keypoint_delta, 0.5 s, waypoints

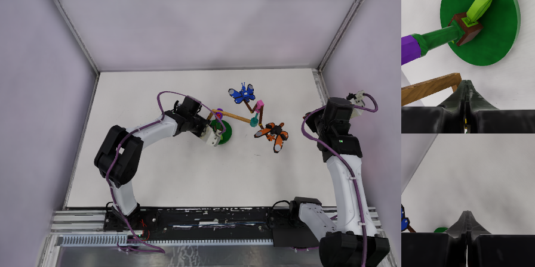R 357 718 460, 25 52 81, 63 55 -55, 0. L -13 891 529, 57 77 28, -46 58 -67, 0. Camera 968, -3 88 48, 100 3 0

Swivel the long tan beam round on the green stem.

R500500500 L506499520514495482518493477
